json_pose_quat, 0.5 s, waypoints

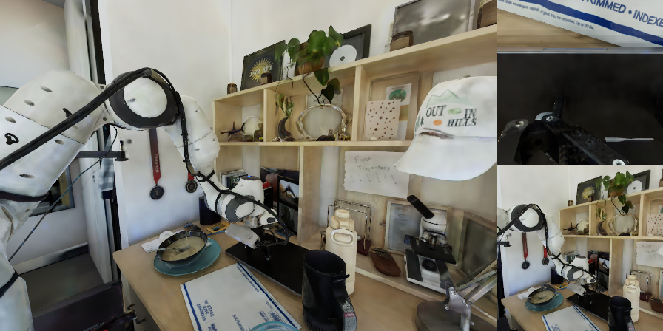R 635 13 21, 14 4 -99, -13 99 2, 88. Camera 163 -481 483, 65 75 -12, 76 -65 0
{"arm": {"position": [0.635, 0.013, 0.021], "rotation": [0.074, -0.066, 0.995, 0.017], "gripper": 0.088}}

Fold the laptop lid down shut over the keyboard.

{"arm": {"position": [0.634, 0.008, 0.013], "rotation": [0.068, -0.066, 0.995, 0.005]}}
